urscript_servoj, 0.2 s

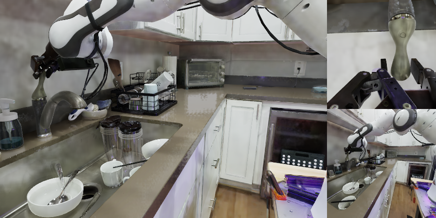R joints 3 46 -8 -69 10 165 -3, 927 -50 233, 76 -5 -65, 7 100 1, 41. Camera 233 519 302, 35 -90 -24, -93 -36 1
servoj([0.0462, 0.8069, -0.1349, -1.2105, 0.1673, 2.8870, -0.0451])
rq_move(135)

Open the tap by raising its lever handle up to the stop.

servoj([0.0535, 0.7196, -0.1312, -1.3416, 0.1702, 2.9360, -0.0541])
rq_move(38)
